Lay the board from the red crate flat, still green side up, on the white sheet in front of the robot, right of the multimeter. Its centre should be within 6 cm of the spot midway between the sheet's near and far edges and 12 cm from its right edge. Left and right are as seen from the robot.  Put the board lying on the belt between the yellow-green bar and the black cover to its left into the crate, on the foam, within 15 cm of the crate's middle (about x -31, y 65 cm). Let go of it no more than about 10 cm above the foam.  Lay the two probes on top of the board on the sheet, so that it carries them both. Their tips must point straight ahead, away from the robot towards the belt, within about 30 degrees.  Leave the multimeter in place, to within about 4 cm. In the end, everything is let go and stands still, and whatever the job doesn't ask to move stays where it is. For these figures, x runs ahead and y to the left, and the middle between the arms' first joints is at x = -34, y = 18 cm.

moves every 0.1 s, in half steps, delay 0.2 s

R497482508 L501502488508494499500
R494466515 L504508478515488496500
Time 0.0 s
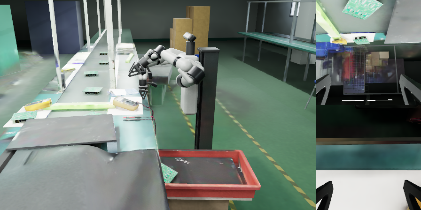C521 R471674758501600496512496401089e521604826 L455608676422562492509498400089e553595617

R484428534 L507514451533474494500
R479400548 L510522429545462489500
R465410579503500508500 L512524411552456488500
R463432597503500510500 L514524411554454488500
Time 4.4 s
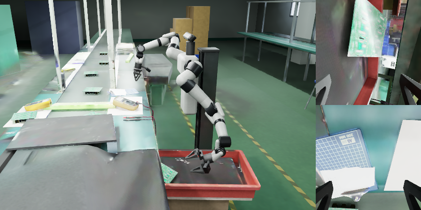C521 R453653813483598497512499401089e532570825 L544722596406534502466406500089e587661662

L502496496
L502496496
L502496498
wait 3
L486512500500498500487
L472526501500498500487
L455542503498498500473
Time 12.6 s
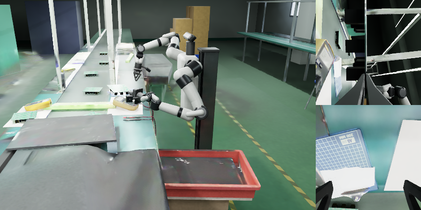C521 R453653813483598497512499401089e532570825 L448642706423488562510401494002e564663652

L479476620501482492498
L483478621501480494498e400478509
L497486622497482494498e348426459
L503488619486482496498
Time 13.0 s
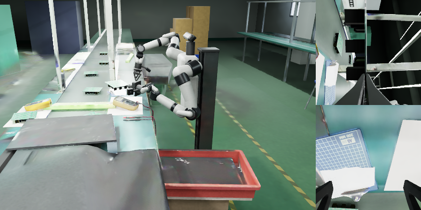C521 R453653813483598497512499401089e532570825 L445640733415496552501400493002e547661657

L504492609484482498498
L506490611488484499498
L509500600490484499498
L516512594490486497498
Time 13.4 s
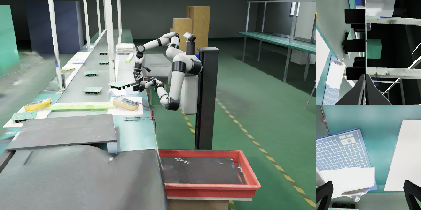C521 R453653813483598497512499401089e532570825 L448644752409507540493400502002e521647659

L521540569491488493498
L523556551489488495498
L521566532489488495498
L523570529489490493498
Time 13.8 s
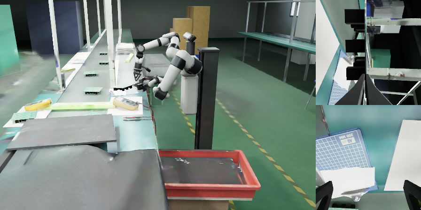C521 R453653813483598497512499401089e532570825 L451653767405515527488401510002e506639679

L512552517494494495498e508510535
L506536515
L499522506
L501520506
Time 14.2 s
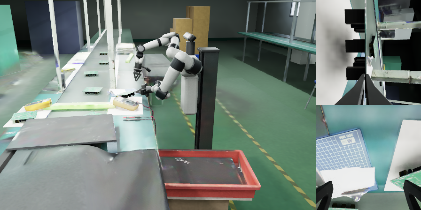C521 R453653813483598497512499401089e532570825 L455667770405522522481403515002e508641687

L499508506
L496498504
L496496504
L496496504
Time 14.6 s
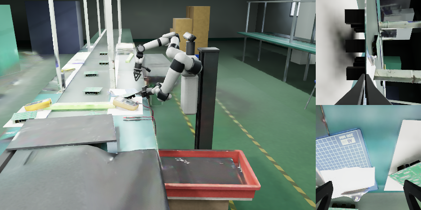C521 R453653813483598497512499401089e532570825 L455670771405521522481403514002e510643688

L496496504
L496496502
L498498500
hold
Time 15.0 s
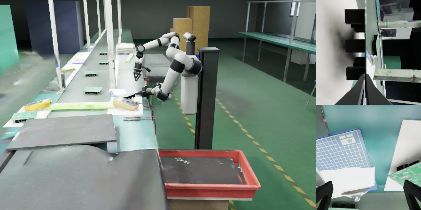C521 R453653813483598497512499401089e532570825 L455670771405521522482403515002e510643688

hold
hold
L500498500500500500517
L502500500500498500517
